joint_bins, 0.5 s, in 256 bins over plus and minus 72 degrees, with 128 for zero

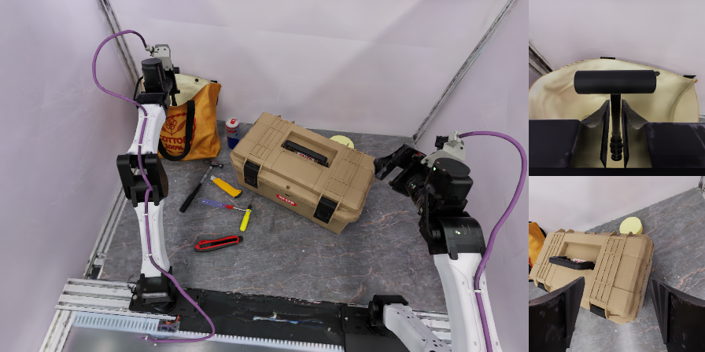R joints 5 54 70 -35 4 26, 304 -268 362, 94 4 -33, -10 -91 -39, 82. L joints 10 139 137 -15 1 0, 681 418 252, 95 15 -29, 15 -99 0, 11. Camera -144 30 953, 55 3 -84, 9 -100 3

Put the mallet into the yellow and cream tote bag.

128 128 128 128 128 128 255 128 127 126 129 128 128 1
